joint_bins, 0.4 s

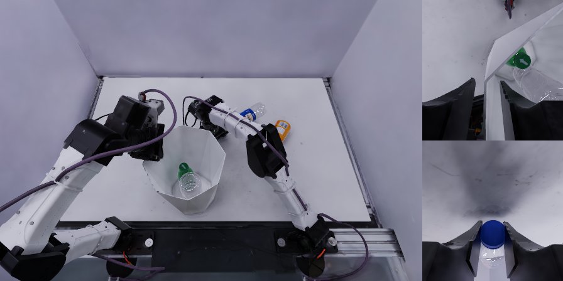R joints 40 147 132 -72 13 -83, 430 -34 21, 18 -13 -97, 83 55 8, 29. L joints -32 67 79 -69 -4 -18, 216 175 247, 50 -22 -84, -24 -96 11, 35. Camera -110 10 854, 51 0 -86, 0 -100 0

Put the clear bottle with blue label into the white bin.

128 128 128 128 128 128 0 127 128 128 128 127 127 97
